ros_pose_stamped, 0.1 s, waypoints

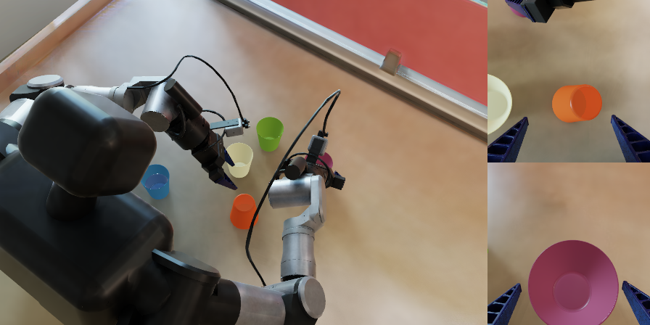R 571 -186 72, 73 17 -66, 23 -97 1, 103. L 385 -38 148, 17 -61 -77, -72 -61 32, 89. Camera -126 -432 1300, 42 29 -86, 57 -82 0
right_pose: {position: {x: 0.5707, y: -0.1856, z: 0.0718}, orientation: {x: -0.905, y: -0.108, z: -0.408, w: 0.045}}
right_gripper: {position: 0.1031}
left_pose: {position: {x: 0.3848, y: -0.0384, z: 0.1484}, orientation: {x: 0.874, y: -0.350, z: 0.206, w: 0.268}}
left_gripper: {position: 0.0886}

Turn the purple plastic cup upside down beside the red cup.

right_pose: {position: {x: 0.5795, y: -0.1843, z: 0.0638}, orientation: {x: -0.907, y: -0.106, z: -0.405, w: 0.052}}
right_gripper: {position: 0.1034}
left_pose: {position: {x: 0.3845, y: -0.0384, z: 0.1477}, orientation: {x: 0.875, y: -0.348, z: 0.206, w: 0.267}}
left_gripper: {position: 0.0896}
